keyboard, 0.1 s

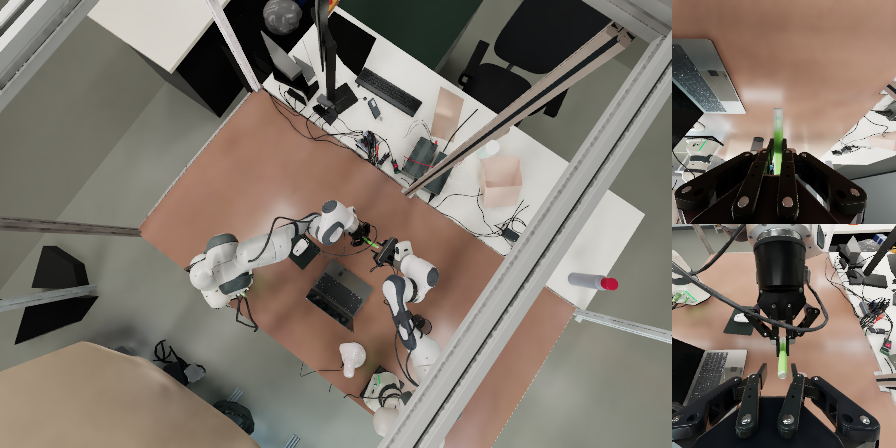R 195 1237 -6, -47 82 32, 58 1 82, 42. L 156 1274 28, 53 77 -37, 57 0 82, 14. Camera 1528, 0 100 9, 100 0 0

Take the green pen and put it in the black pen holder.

L> x14
